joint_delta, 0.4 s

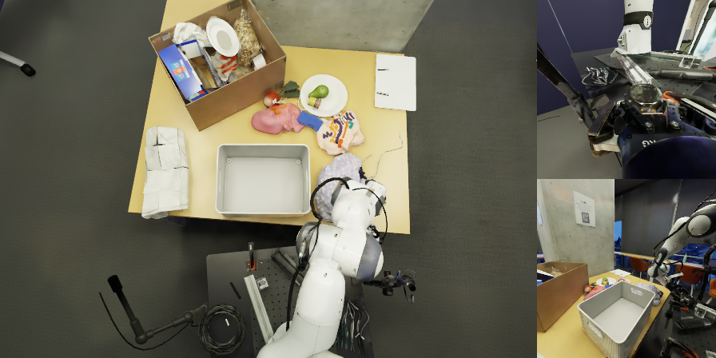R joints -13 60 -22 -97 12 80 -13, 258 -191 126, -82 50 -29, 52 85 -2, 65. Camera 276 76 1428, 25 -2 -97, -6 -100 0

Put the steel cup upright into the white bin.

R501496501498499504488458
